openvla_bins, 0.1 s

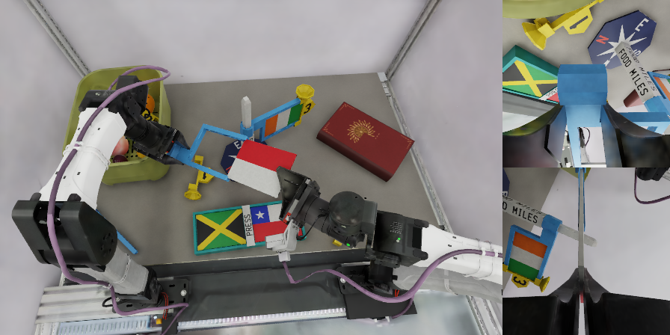R 64 14 577, -75 -39 52, -41 -35 -85, 4. L -189 -34 717, 26 29 92, 42 -89 16, 38. Camera 816, -1 -45 -89

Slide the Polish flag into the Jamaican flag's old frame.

122 125 131 128 128 128 0 128 128 128 128 128 128 0
